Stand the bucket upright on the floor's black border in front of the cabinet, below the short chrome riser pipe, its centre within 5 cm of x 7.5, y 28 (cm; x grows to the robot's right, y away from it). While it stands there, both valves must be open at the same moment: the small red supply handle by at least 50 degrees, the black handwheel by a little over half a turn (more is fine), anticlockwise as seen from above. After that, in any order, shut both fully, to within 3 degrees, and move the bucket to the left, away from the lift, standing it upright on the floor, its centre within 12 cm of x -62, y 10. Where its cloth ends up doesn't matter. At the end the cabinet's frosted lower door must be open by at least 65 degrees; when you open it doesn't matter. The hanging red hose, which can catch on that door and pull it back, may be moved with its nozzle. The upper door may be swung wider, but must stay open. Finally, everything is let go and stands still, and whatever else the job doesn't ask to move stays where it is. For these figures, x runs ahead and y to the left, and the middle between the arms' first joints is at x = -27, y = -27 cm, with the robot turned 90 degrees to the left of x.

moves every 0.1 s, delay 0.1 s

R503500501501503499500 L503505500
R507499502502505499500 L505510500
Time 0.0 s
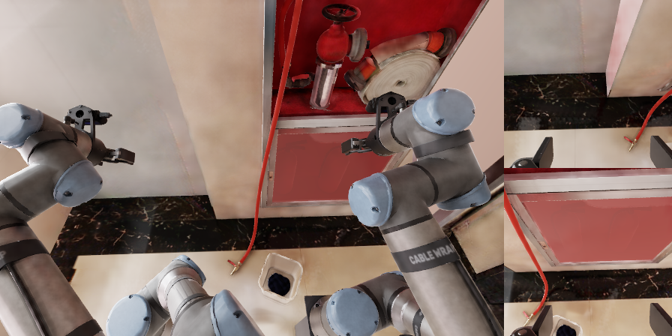C552 R571636365499587549600500501088 L395639362500588547600500500087

R516498504504513496460 L512521500499501500472
R524497506506519495460 L517531499499502500472
R536495509509528492460 L528549499498503500472
R545494511511536490490 L536563498498504500490
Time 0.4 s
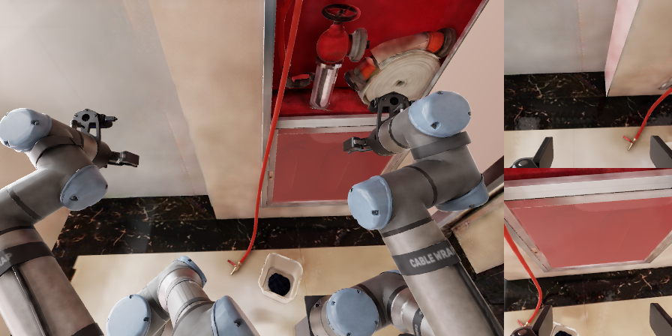C552 R575635367508585552599497490080 L398645362500589546600500499073

R553493513513542488460 L545580498498505500487
R558492514514545487460 L552592497497506500500
R560491514515547486460 L555597497497506500500
R561491515515548486460 L556599496497507499500
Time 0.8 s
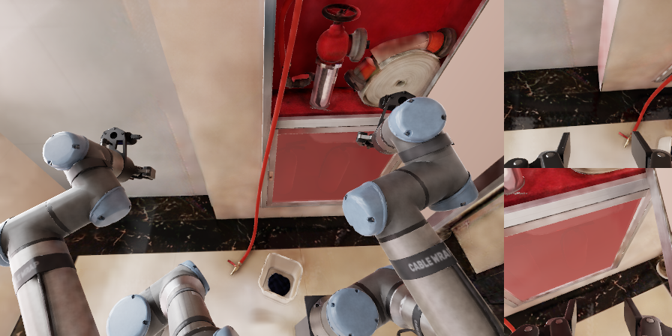C552 R588634370534577553589491455044 L409664362503590544600500495059

R562491514516549486460 L558601496497507499500
R561490514516549486469 L559604496497507499500
R561489514516549485484 L561606495497507500500
R561490513516549485492 L562608495496507500500
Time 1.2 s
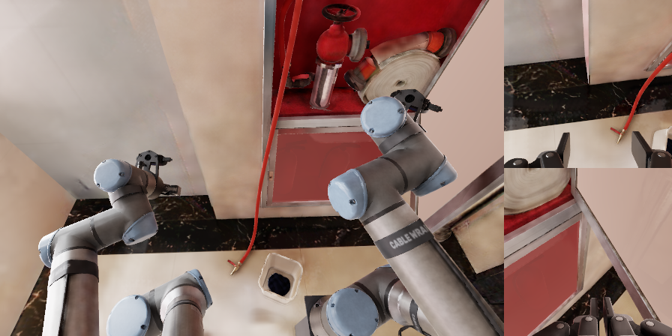C552 R602632374562566542562491422006 L422688362506591542599499489059

R558490512514544486495 L561606494496506500500
R554491510513540487500 L559603493497506500500
R546493506510532490500 L559603490497506500500
R539495503508525492500 L559603487497506500500
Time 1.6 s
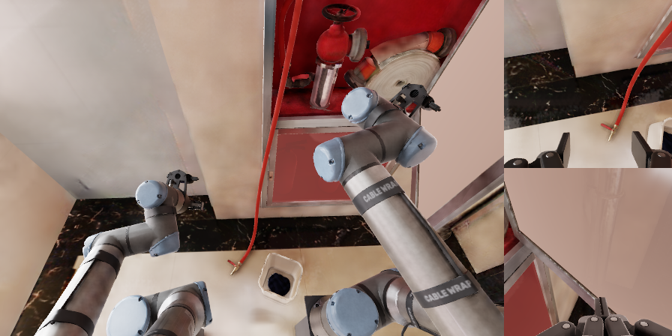C552 R616630378581554522529496404001 L437714363508592539599498483059

R531497499506517495500 L559604481497506499500
R525498496504510497500 L559605476497506499500
R521498494502505498500 L558602471497506499500
R518499493 L556599468497506500500
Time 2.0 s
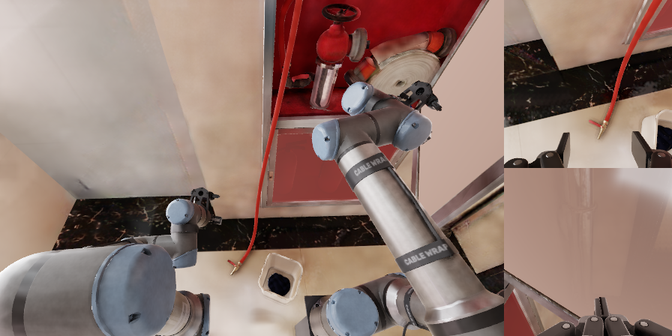C552 R623630378585550514516500401001 L451739360511593536598497478059

R517499492 L556599465497505500500
R518499491 L556600463497505500500
R521499490 L556602462497505500500
R524499489 L557603462498505500500
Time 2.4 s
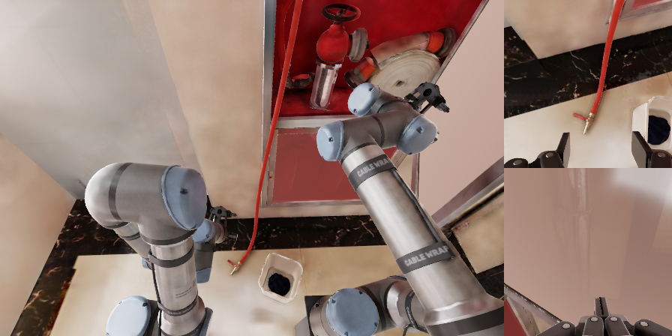C552 R627630376586550513516500401000 L465762352513594533597496474059

R530499487 L555602462498505500500
R534499486 L554600463498505500500
R539500486 L554600463498505500500
R543500485 L555601462498506500500
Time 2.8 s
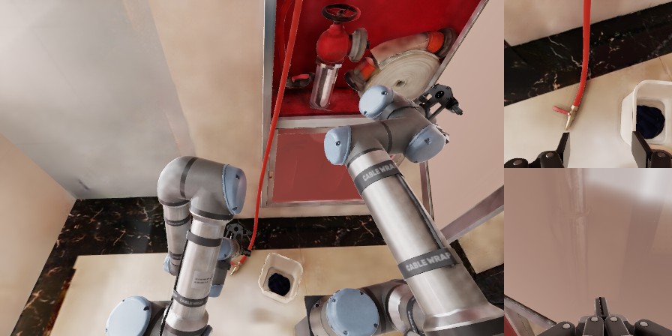C552 R634630373586550513515500401000 L479787345514594531595496470059

R546500486 L553598464498505500500
R547499487 L551595465498505500500
R544499489 L544582470498504500500
R540500491 L538570474498504499500
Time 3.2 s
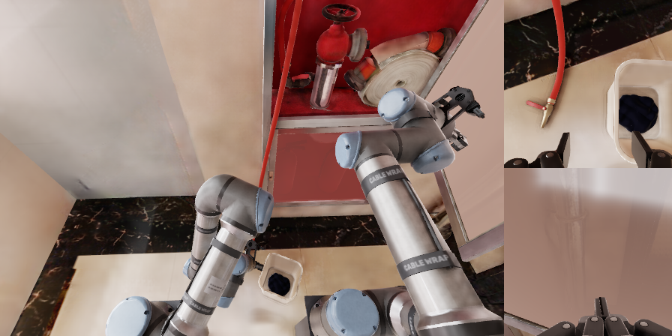C552 R645630371586550513515500401000 L492810337516595528594495466059

R532500493 L528553480498503500500
R525500495 L521541485
R516500496 L513526490
R510500498 L508516494
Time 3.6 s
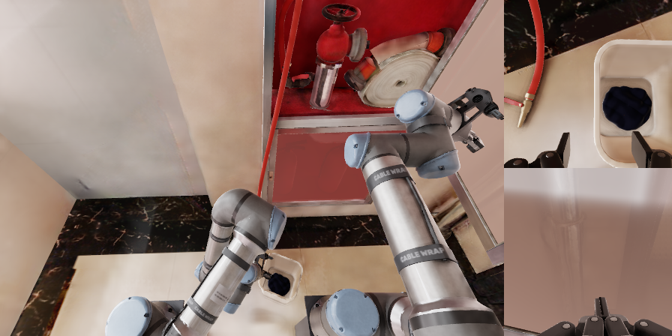C552 R653629370586549513515500401000 L499822333517595527593494464059

R505500499 L504509497
R503500499 L502505498
L500503499
hold
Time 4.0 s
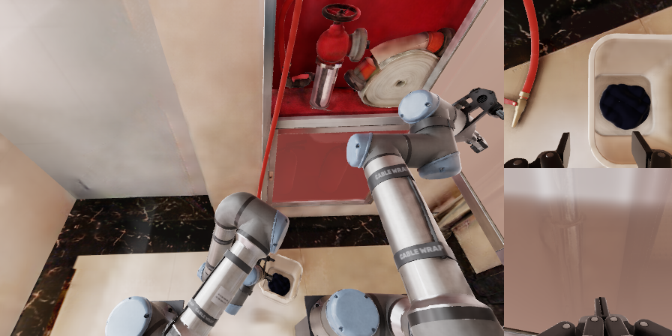C552 R654629369586549513515500401000 L500824332517595526593494464059

hold
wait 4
R494500504502499502500 L502504504
R488499507504498503500 L504508507
R471497516510495506532 L508521516
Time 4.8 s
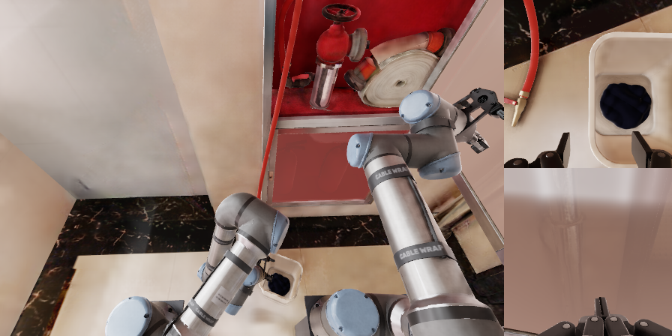C552 R654630369585550514516501401000 L500825332516595526593494464059

R457495524515492509532 L511531523
R438492534522488512532 L513540527
R425492541526486515532 L514545529500501499500
R411490548531483518523 L513549527
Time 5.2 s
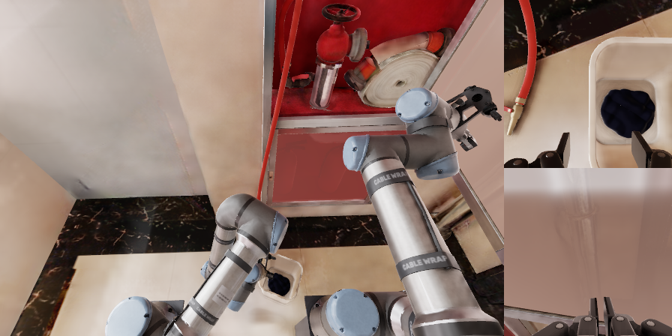C552 R642629375580554527522515404024 L503832338516595527593494464059

R401489553534481520508 L511552524
R395488558535480522500 L509550519
R392487560535480524500 L507548514
R393487565531481527500 L504538509500500500460
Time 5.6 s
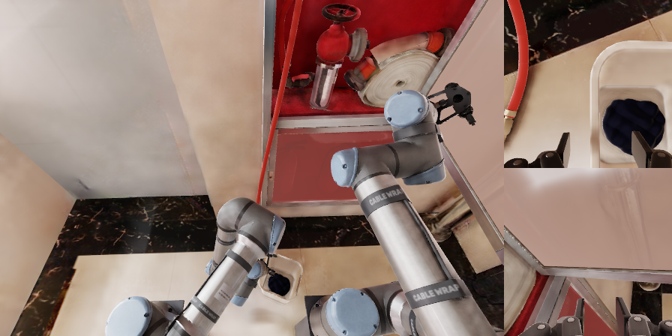C552 R619626388564556553531545416033 L505844343517595527593494463059

R394487568526483529500 L503529506500500500460
R400488572519485531500 L501519503500500500460
R404489575513486532500 L501511502
R407489579509487534500 L500506501500500500460
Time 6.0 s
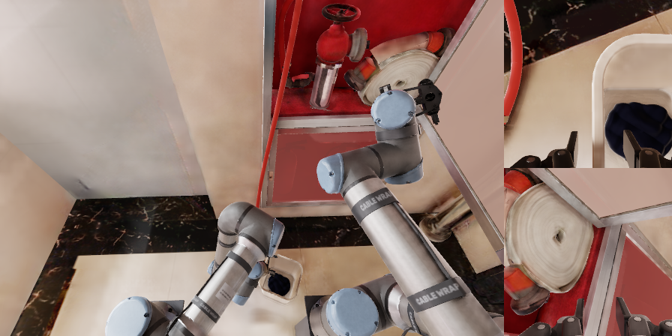C552 R593624403541557571527567431033 L506851345517595527593494463031

R408490582506487535500 L500503501500500500469
R408490585504487536500 L500501501500500500480
R408490586503487537500 L500500500500500500480
R414493584502488535500 L500495500500501501493
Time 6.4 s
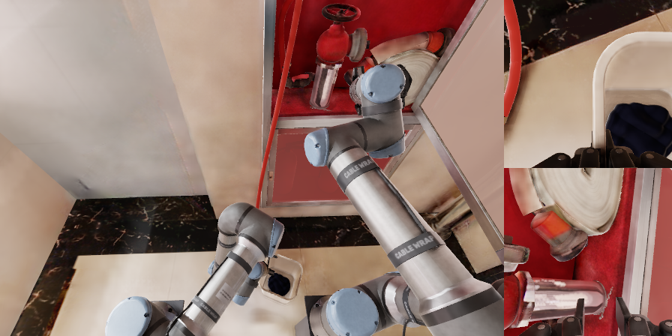C552 R571622422515563577513576436033 L506852345517595527593494463005

R420496582501489532500 L500490500500501501495
R434502573501491526500 L500478500500501501495
R447508566501493521500 L500466501500500500495
R463513554501496514500 L501465501
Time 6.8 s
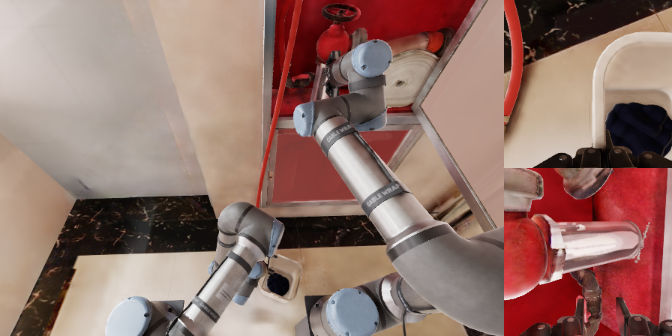C552 R551621440492563577499577436033 L506849345517595526593494463005

R475517545501497509500 L501466501
R485516534500499505500 L501475500
R491514525 L501483500
R495509516 L501490500
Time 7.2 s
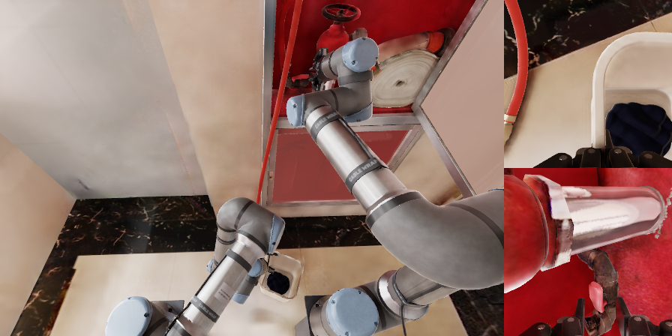C552 R545626450485563577495577436033 L506842345517595526593494463005

R498505510 L501494501
R499502505 L501496501
R500500503 L501497501
hold
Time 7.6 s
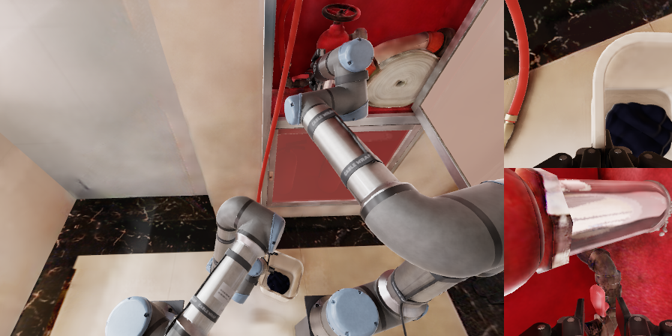C552 R545627452485563576494577436033 L506841345517595526593494463005

hold
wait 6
R499504503 L504501506
R498507507 L508500511500498500495
R497515515 L517499527500495500495
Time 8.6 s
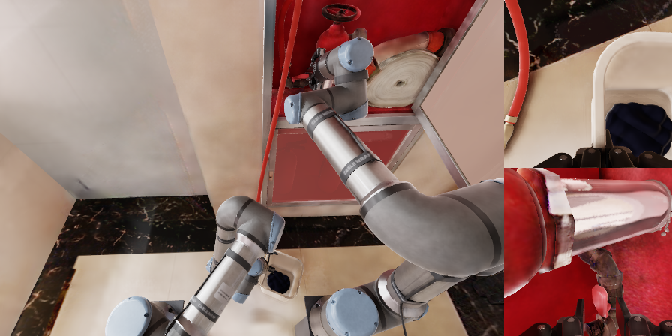C552 R545627453485563577494577436033 L506840345517595527593494463005

R495522523 L527497542500492500495
R495526524500501500500 L536495558500489500495
R495527523500502501500 L543493568500487500495
R495524514500510505500 L548494575500486500495
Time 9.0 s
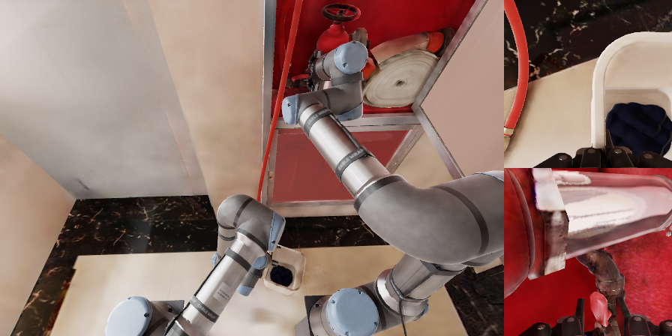C552 R543632458485563577494577436033 L512840356515595528595494470005

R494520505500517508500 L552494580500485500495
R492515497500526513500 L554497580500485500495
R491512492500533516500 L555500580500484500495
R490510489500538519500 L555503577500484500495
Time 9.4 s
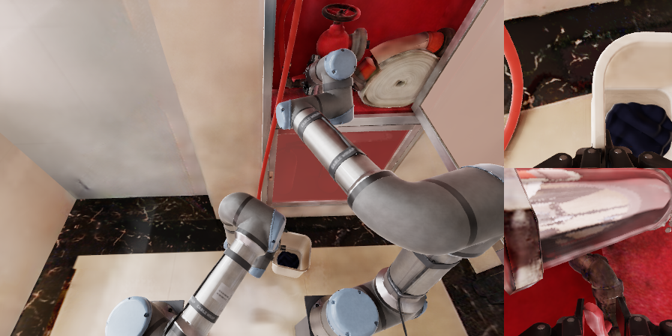C552 R542636459493562579478576439033 L524840376512595529598494482005

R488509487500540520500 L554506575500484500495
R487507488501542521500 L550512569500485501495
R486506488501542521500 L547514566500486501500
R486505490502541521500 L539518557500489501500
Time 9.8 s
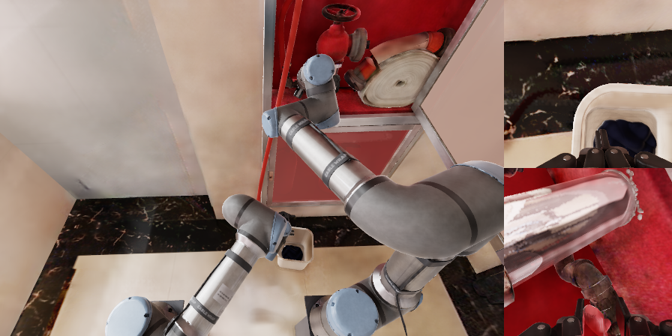C552 R540637457509562578446569451033 L536841394508595531600494495000

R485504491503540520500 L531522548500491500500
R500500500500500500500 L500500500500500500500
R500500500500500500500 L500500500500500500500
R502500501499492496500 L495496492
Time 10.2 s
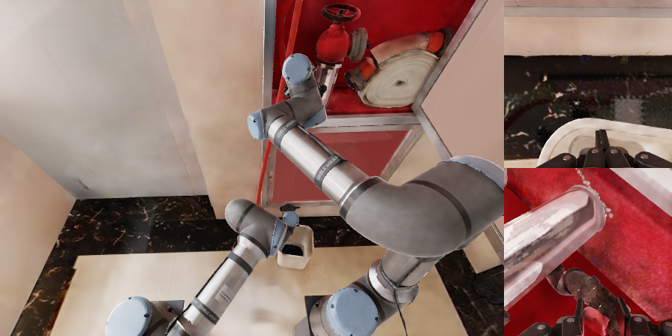C552 R538638455520563575428561467033 L541844402506595531600494500000

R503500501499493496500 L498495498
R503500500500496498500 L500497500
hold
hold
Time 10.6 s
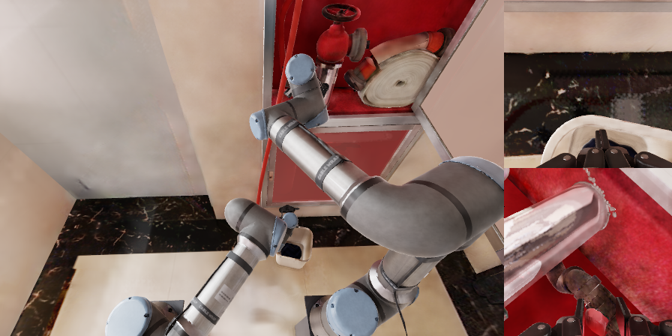C552 R538638456517563576432563463033 L540844402506595531600494500000

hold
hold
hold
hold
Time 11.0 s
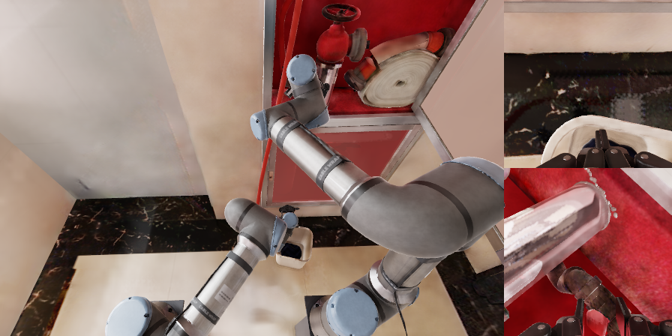C552 R539638455517563576432563463033 L540843402506595531600494500000

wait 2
R495501499500510504500 L500494500
R490502497501519509500 L500489500
R490501497501521509500 L498477497
R491500497501519509500 L496467493500501500500
R493494494501512506500 L488462481500504500540
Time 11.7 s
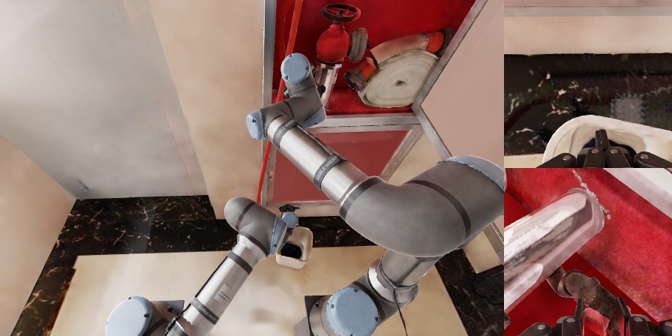C552 R537638455523564573424559473033 L540840401506595531600494500000

R495489490501506503500 L482459470500507500540
R494481483500501501500 L471463453500511500540
R492473475500499499500 L462467439500514500540
R492474475 L459473435500515500540
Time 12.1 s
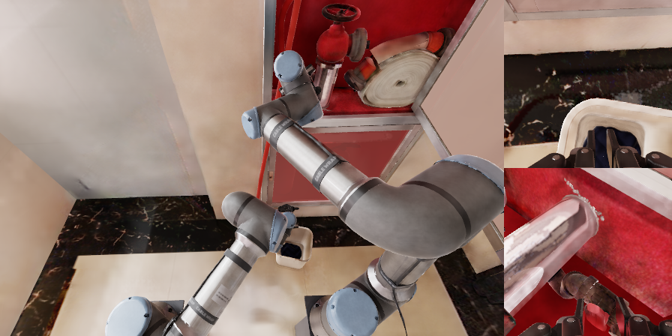C552 R536635452525564572421557477033 L535830393508595531600494493029

R492477477500498499500 L459477434499514500531
R494485484 L466482446499512500519
R496491490 L473486457499509500519
R497495494 L482491472500506500507
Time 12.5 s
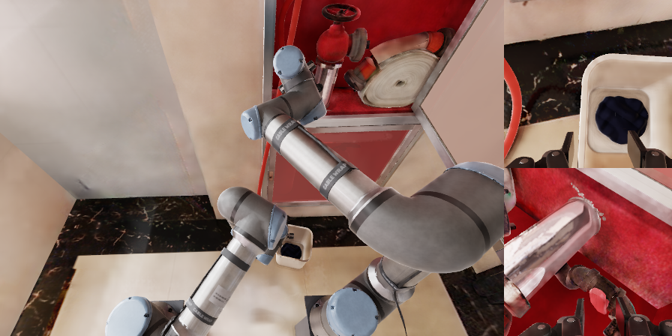C552 R535630447525564573422558476033 L527825378511595529598494482059

R498498497 L489495483500504500500
R499499498 L495497491
L498499496
hold
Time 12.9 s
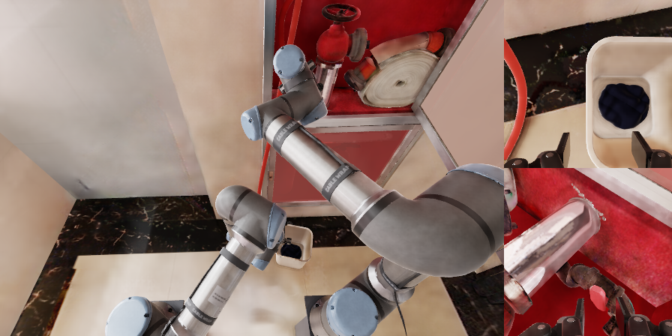C552 R535629446525564573422558476033 L524824374512595529598494479059

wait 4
L501506504
L502512508
L504529519
L506545527
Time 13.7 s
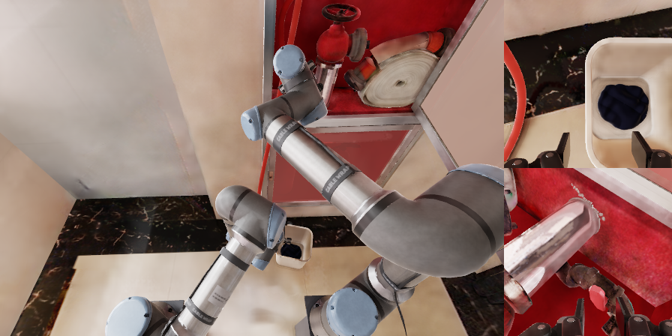C552 R535629446525564573422558475033 L525825375512595529597494478059

L506555531
L507561531
L505562526
L504561520
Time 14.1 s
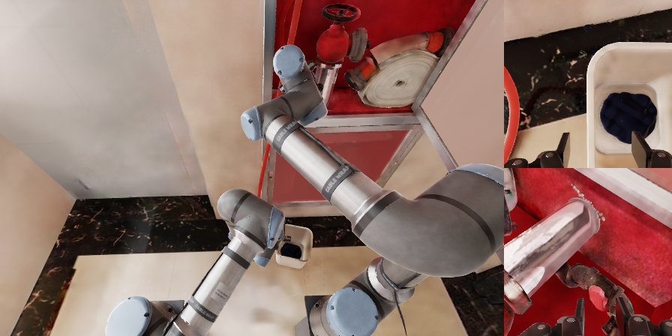C552 R535629446525564573422558475033 L526838383512595529597494478059

L502550513500500500460
L501540508500500500460
L500527504500500500460
L500517501
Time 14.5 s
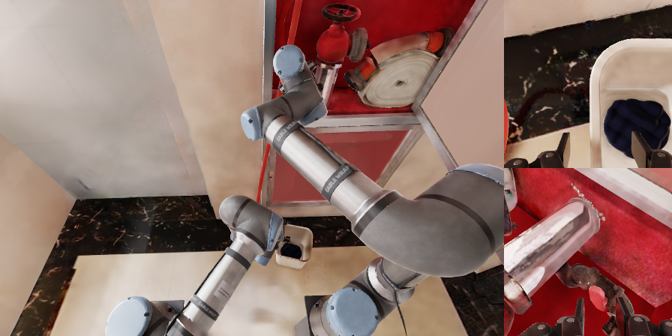C552 R535629446525564573422558475033 L527849386513595529597494478045

L499510500499500500460
L499505499499500500470
L499503499499500500480
L499502499500500500480
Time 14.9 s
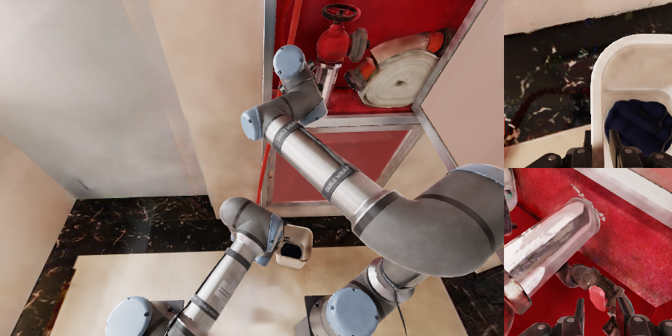C552 R535629446525564573422558476033 L527851386513595529597493478006

L499497499500500500493
L499492499500500500495
L499480499500500501495
L500468500500500501495
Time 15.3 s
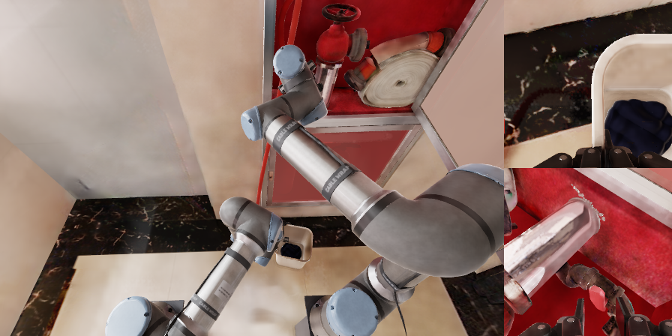C552 R535629446525564573422558475033 L526851386513595528597494478005

L501464502
L501465502
L501474501
L501482501
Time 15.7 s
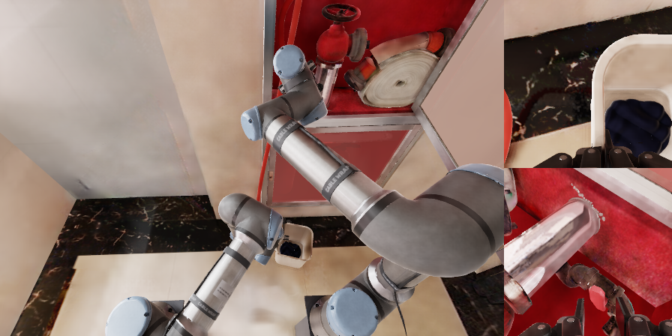C552 R535629446525564573422558475033 L526843386512595528597494479005

L502489501
L502493501
L502496501
L501498500
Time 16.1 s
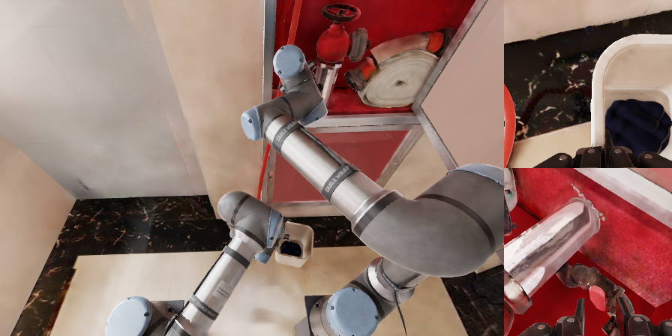C552 R535629446525564573422558475033 L527840386512595529597494478005

hold
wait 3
L504500505500498499495
L508499511500496500495
L520499524500491500495
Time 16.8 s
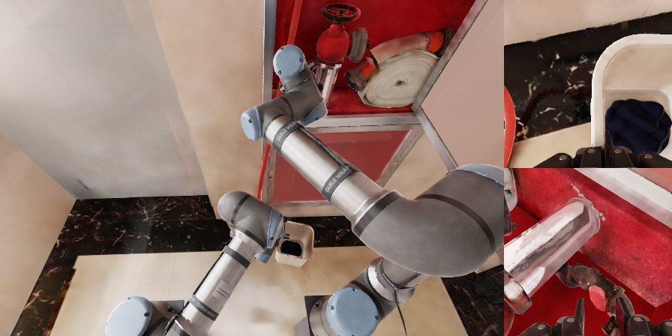C552 R535629446525564573422558475033 L527840387512595529598494479005

L530499534500487500495
L539505543500484500495
L546510548500481500495
L542518545499483500495
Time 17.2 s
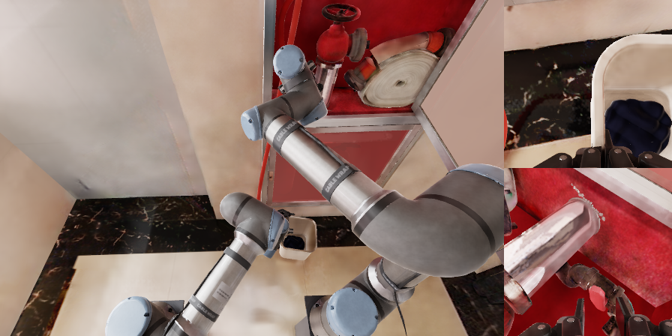C552 R535629446525564573422558475033 L534840396509595531599494490005

L537525540499485500495
L525529530499490500495
L516530522500494500495
L508527514500497500495
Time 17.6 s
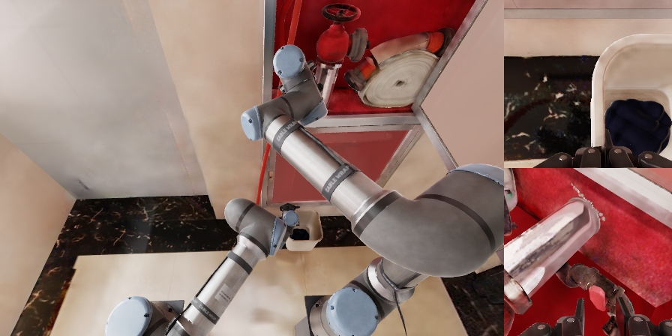C552 R535629446525564573422558475033 L542845406506595531600494501005

L503523509
L501517505
L499512503
L499508501499499501535
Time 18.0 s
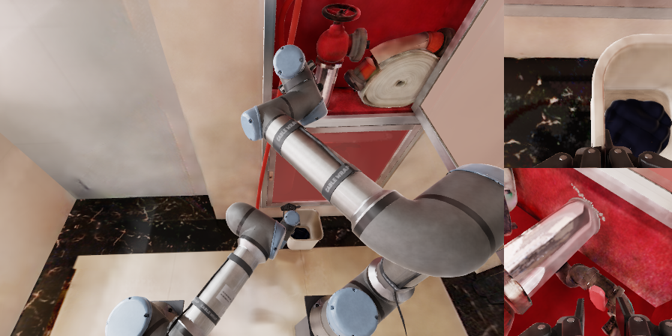C552 R535629446525564573422558475033 L544850408506595531600493502005

L498506500499499501535
L498505499499499501535
L498504499500500500535
L499502499500500500522
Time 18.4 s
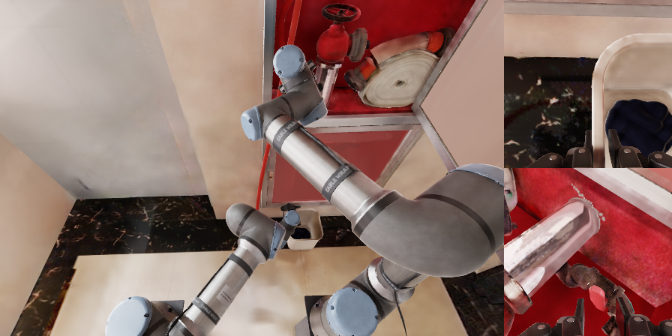C552 R535629446525564573422558475033 L543851408505595531600494503032

L499501500500500500507
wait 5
R501495499501500496500
R503490498502499493500
R508476495505499483500
